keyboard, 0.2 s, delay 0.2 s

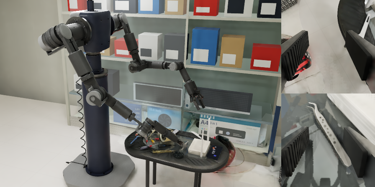R 263 928 1603, 63 67 39, 54 -1 -84, 45. L 419 784 1860, 41 79 -46, -74 0 -67, 49. Camera 947, 0 34 94, 100 0 0

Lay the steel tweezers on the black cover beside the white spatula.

R> d1 r1 x1
